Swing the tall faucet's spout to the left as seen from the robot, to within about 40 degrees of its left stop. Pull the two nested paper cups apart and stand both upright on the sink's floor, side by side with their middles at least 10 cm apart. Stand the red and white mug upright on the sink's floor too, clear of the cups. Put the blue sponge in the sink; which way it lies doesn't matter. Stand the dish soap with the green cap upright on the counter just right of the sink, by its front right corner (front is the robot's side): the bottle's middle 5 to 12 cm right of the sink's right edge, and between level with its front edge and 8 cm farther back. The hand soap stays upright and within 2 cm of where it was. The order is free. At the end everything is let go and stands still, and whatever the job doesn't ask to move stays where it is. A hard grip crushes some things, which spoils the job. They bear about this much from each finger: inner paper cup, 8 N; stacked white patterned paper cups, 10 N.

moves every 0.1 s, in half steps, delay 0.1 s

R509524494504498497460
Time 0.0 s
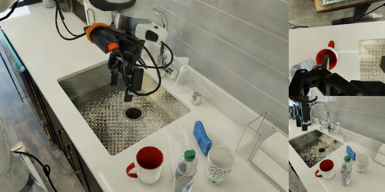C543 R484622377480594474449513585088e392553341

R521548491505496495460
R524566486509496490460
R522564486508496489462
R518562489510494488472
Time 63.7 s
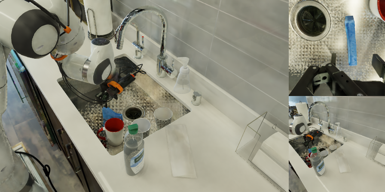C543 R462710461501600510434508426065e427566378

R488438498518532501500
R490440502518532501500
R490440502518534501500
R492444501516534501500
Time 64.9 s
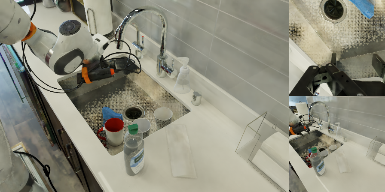C543 R460672465522588542403523502065e395554359

R505448503516534499500
R507448505518534499500
R505448505518534499500
R507450503516532499500
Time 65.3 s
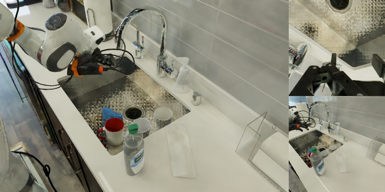C543 R461662466532583546406521527065e387554356

R509446503516532499500
R509444505516534499500
R507444507516534499500
R508442509516534499500
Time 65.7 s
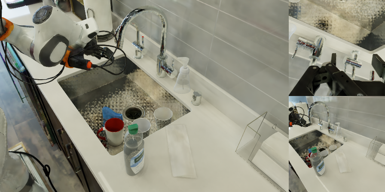C543 R463651468544577547416516552065e374557355

R510440509516534501500
R512436510516534501500
R514430512516534499500
R523428517516534499500
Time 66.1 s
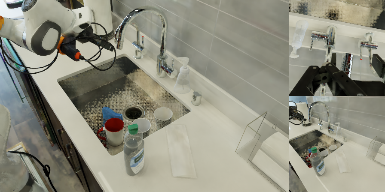C543 R466637470555571544432507573065e361562358

R528428522516532501500
R519458515508518501500
R505488505
R495504497
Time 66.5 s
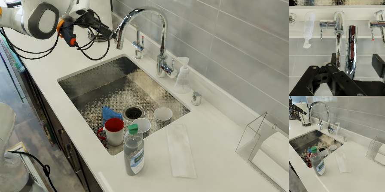C543 R470626473562567539446501584065e353568363

hold
hold
hold
hold
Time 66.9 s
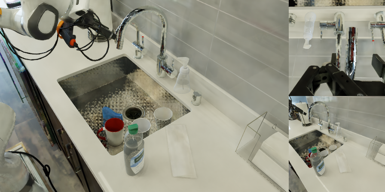C543 R470626473563567539446501584065e353568364

hold
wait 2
R514518514
R531536525
R543546538
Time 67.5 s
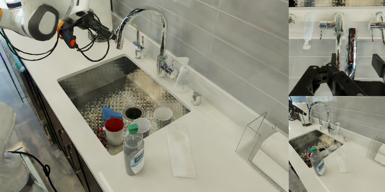C543 R471629474563567539446501584065e354568365

R541540540502500500500
R522532545
R511526545
R496514551500506500500
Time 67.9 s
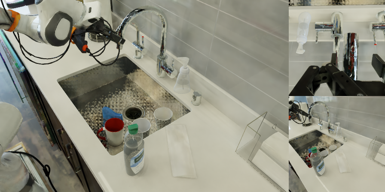C543 R477637482563567540446500584065e362567375

R489504555500510500500
R483500557500510500500
R483500557500510500500
R491500556500510502500
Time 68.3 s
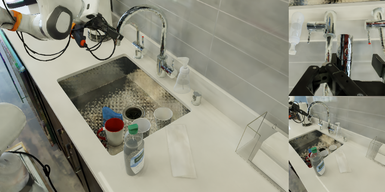C543 R475638492565567536451500587065e360572384

R493500558500512500500
R496500561500512500500
R499500559500512500500
R504500560500512502500
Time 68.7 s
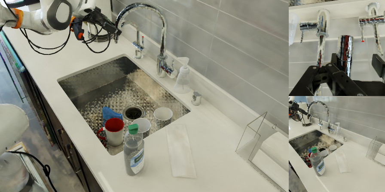C543 R473638504568566531459500591065e358580393

R508500560500512500500
R510500559498512500500
R512498559498510500500
R512498551500510502500
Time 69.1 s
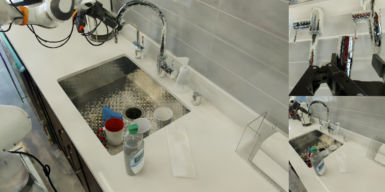C543 R474638515570567525467500594065e361588403

R513498542500508500500
R514498538500508500500
R514498538500508500500
R504492524
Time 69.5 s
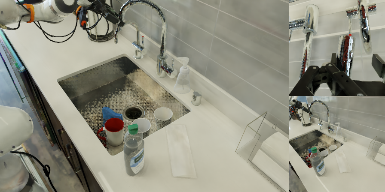C543 R477638523572567520473500596065e365593410

R493484505
R470468489
R456458479
R438442470500502500523
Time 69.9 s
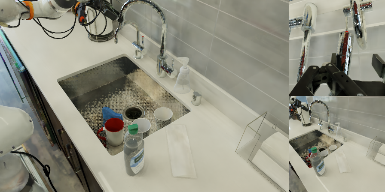C543 R474634525572567520473500596065e365594409

R430430467500502500523
R454456479500502500521
R490490489500502502511
R520508501
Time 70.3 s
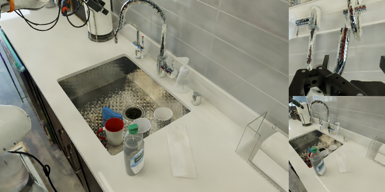C543 R462624519572567519474500597088e358589402

R511500504
R496496503
hold
hold
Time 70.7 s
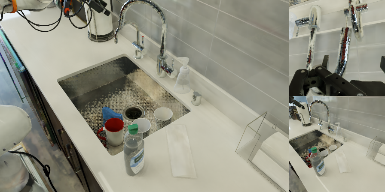C543 R463624520572567519474500597088e359589403

hold
hold
hold
hold
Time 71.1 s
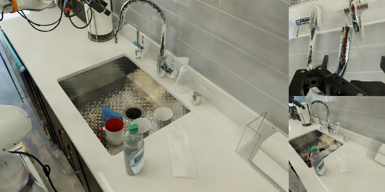C543 R464624520572567519474500597088e359589403

hold
hold
hold
hold
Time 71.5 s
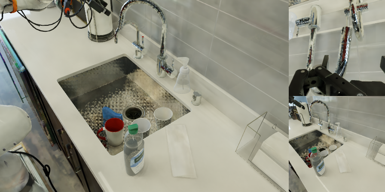C543 R464624520572567519474500597088e359589403

hold
hold
hold
hold
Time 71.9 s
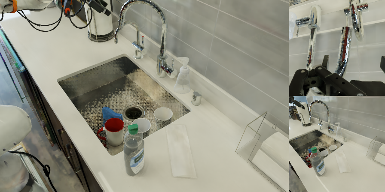C543 R464624520572567519474500597088e359589403

hold
hold
hold
hold
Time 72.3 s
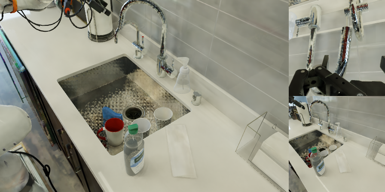C543 R464624520572567519474500597088e359589403

done
